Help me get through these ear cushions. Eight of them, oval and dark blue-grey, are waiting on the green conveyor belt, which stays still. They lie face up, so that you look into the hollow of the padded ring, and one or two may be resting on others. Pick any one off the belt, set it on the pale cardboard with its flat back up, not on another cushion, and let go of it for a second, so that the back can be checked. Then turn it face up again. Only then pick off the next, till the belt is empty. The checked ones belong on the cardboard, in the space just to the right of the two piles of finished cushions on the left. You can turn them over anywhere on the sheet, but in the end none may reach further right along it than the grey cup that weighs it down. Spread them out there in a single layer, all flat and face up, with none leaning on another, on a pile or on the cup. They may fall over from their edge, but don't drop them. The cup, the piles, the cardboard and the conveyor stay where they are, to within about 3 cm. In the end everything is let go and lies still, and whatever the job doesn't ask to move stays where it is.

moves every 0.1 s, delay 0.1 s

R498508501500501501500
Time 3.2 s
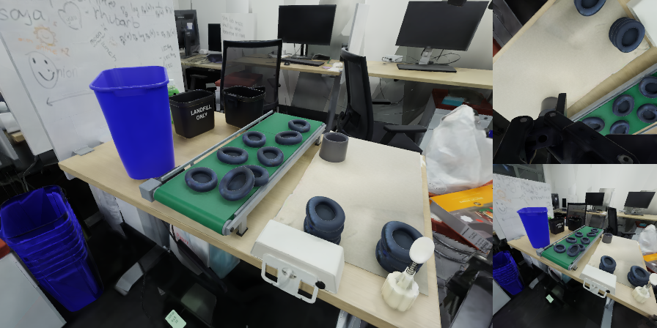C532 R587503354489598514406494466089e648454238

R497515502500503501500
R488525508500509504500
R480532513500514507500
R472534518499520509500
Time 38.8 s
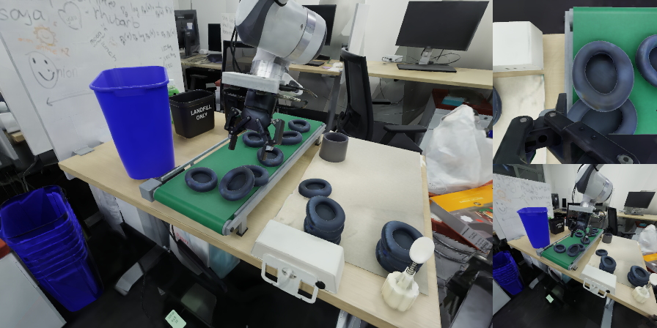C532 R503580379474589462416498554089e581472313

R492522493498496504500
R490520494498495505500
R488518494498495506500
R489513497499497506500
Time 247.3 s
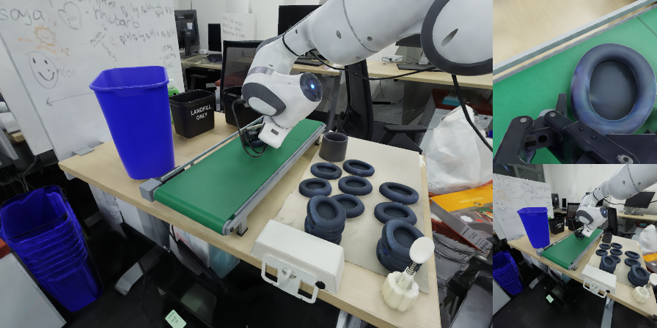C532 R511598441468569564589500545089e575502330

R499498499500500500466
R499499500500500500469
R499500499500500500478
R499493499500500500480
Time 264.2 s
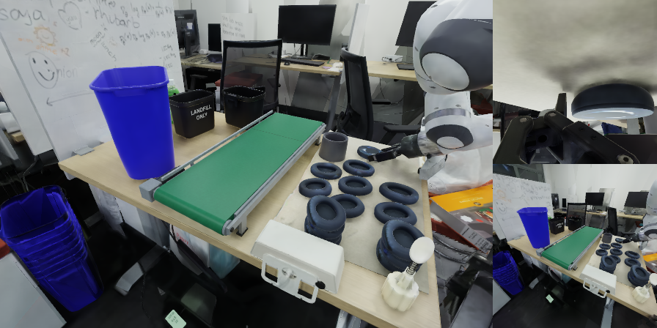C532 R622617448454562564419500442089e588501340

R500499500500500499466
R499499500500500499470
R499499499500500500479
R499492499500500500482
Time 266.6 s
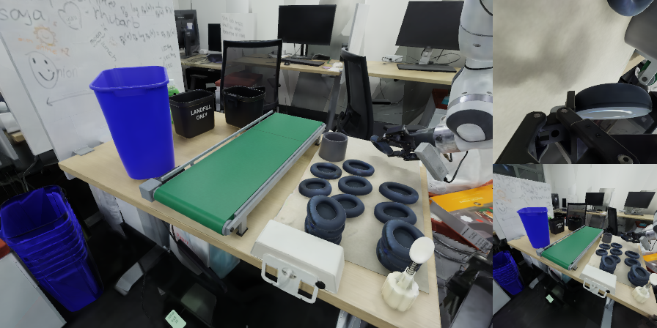C532 R623604441451553569433426508074e600482336

R497487483487513526490
R496487483487512526490
R496486482487512526490
R495486482487512527490
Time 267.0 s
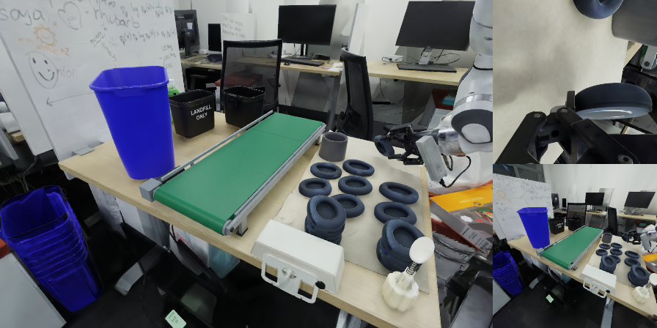C532 R624603438450551570452416527074e604479336

R495486482487512527490
R494485482487511528490
R494485482487511528490
R495485483487511528490
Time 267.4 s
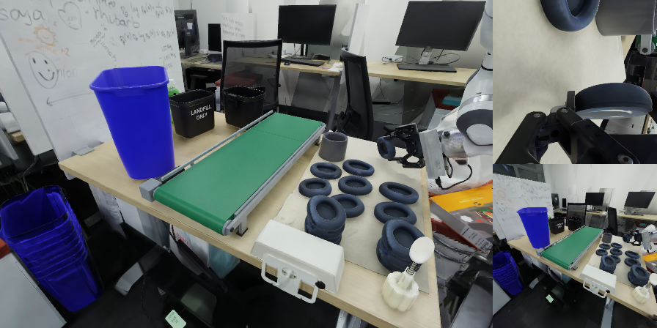C532 R624602436449548571476413542074e607477335

R495485482486510528490e525482493
R494485482486510528490e525483493
R495485483487510528490
R495484483487510528490
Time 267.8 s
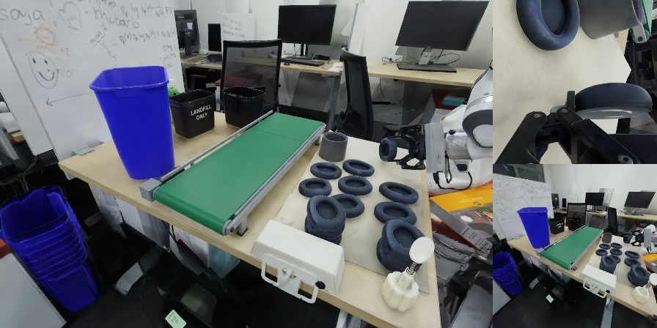C532 R624602433448546572501416555074e611475335

R494485482487510528490
R494485482486510529490
R494485482486509529490
R494485482486509529490
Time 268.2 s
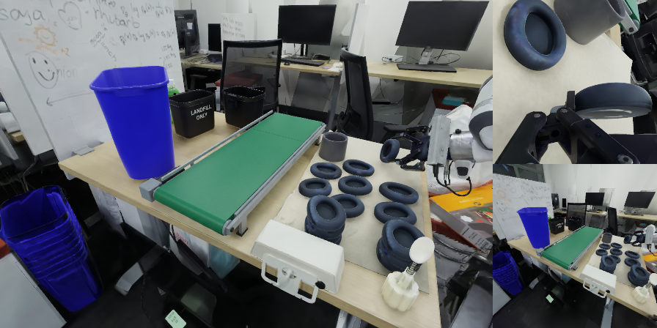C532 R624601431446543572527427563074e615473334

R494485482486509529490
R494485482486509528490
R494484481486509528490
R494484481486509529490
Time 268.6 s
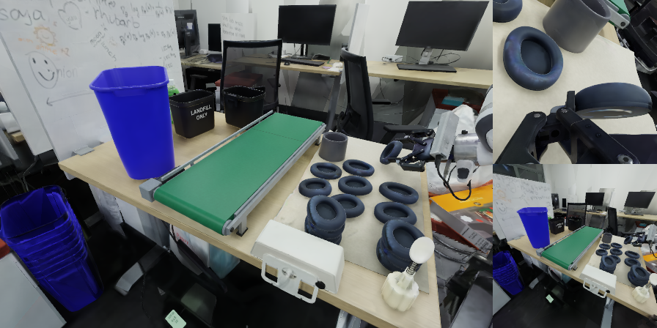C532 R624600428445540573549445567074e618472334

R494484481486508529490
R495484482486508529490
R495484482485508529490
R495483482485508529490
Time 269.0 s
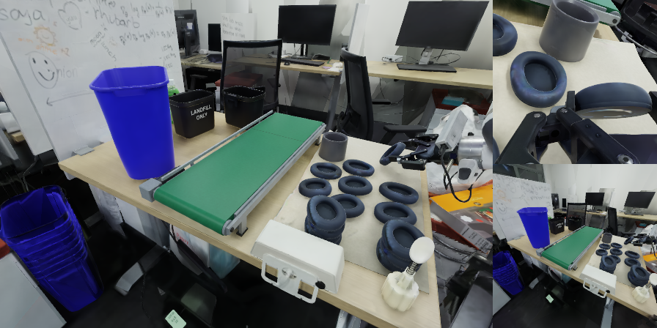C532 R624599426444537574566467567074e621470333

R494482482485507529490
R494489484489505524490
R494496486493503518490
R494501488496501513490
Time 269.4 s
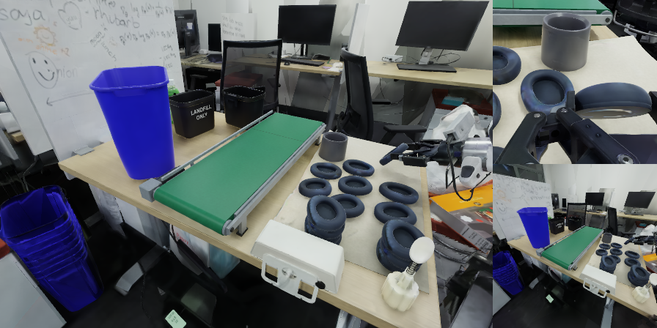C532 R624598423442535574576490564074e623470333

R494503490497500510490
R495504492497500509490
R496505493498500508490
R496505495499500508490
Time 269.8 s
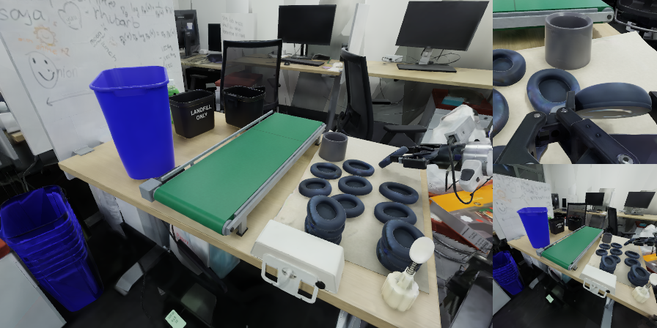C532 R623600422442534574577494564074e624471334

R497505496499500507490
R498504497499500507490e509507507
R498501499500500506490e509505505
R499499500500500506490
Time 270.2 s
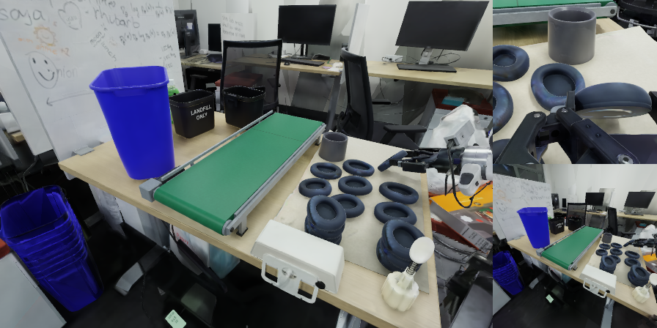C532 R623602420441534573577496564074e624472335

R499497500501500506490
R499497500501500505490
R498497499500499505490
R498497499500499505490
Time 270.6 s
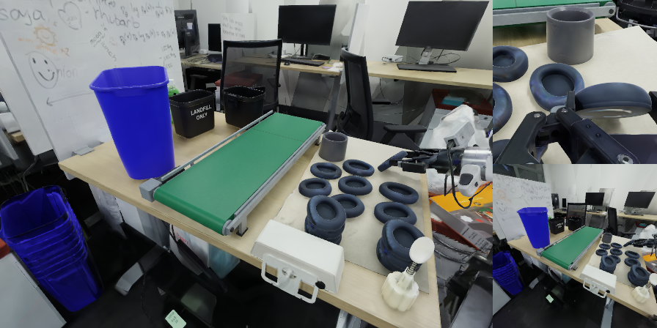C532 R623603421441534573577497563074e625472335

R498498499500499504490
R499499499500499503490
hold
hold
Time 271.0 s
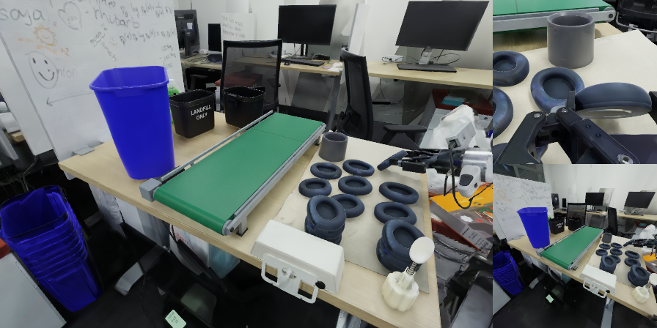C532 R623602421440531574577499563073e626473336

hold
hold
hold
hold
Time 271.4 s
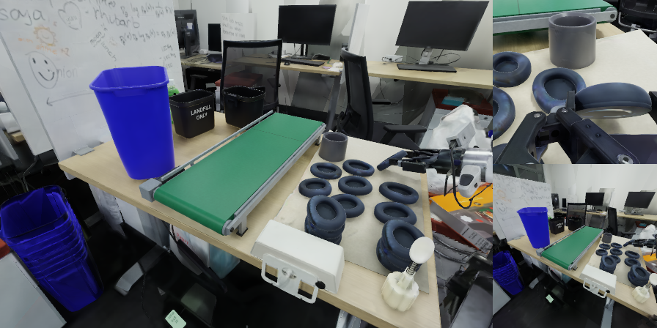C532 R623602421439531573577500564073e626473336

hold
R500499499500501500516
R500499499500501500516
R500499499500501500516
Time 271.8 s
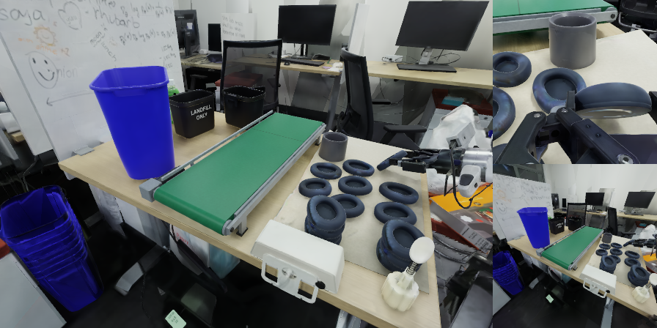C532 R623602421439531573577500564078e626473336

R500499499500501500508
hold
hold
hold
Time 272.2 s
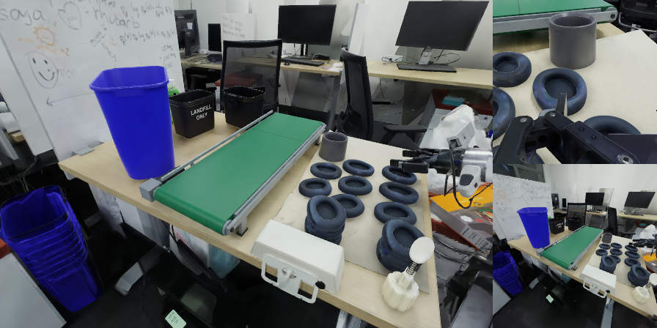C532 R623602421439531573577500564089e626473336

hold
R500491499
R500483500
R497472494
R494463488501501499500
R489467474499500496500
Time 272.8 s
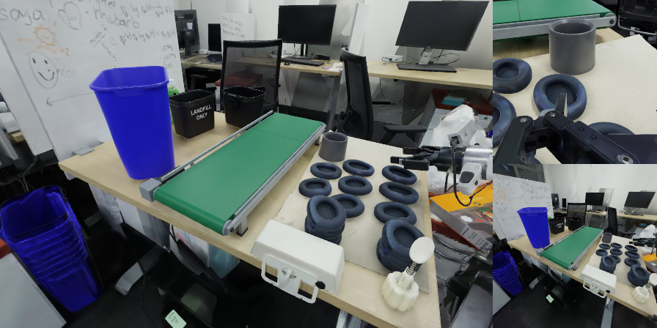C532 R622598421439530574577500563089e626470334

R483474463498500494500
R479481455494498490500
R477485451492498487500
R478486452488497485500
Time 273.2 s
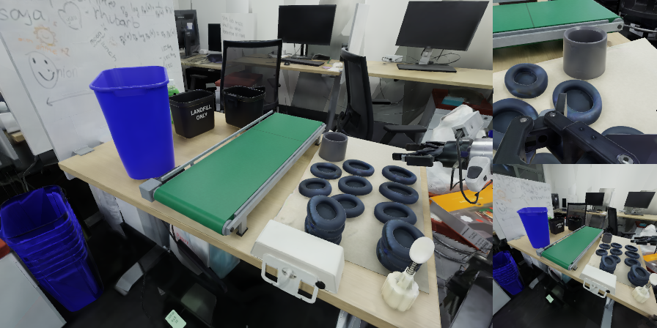C532 R618593413441535573578499563089e626462324

R480485455487496485500
R485485464489496488500
R488485470489497490500
R491489474488497491500
